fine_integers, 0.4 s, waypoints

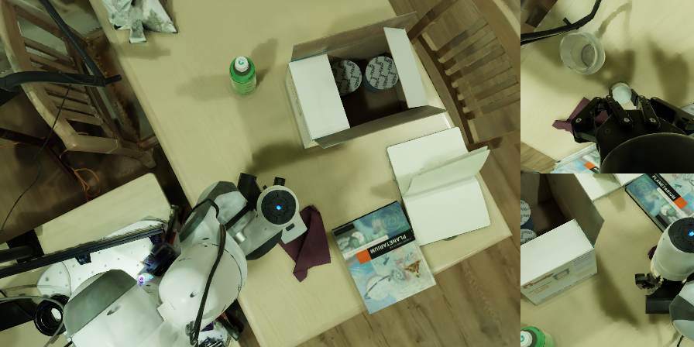R 399 93 23, 0 0 -100, 63 77 0, 44. Camera 372 126 1270, 3 5 -100, 89 -46 0
39861,9340,2288,-10580,-29579,-24,4397

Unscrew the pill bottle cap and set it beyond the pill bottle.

39948,9381,1402,-10599,-29599,-14,345
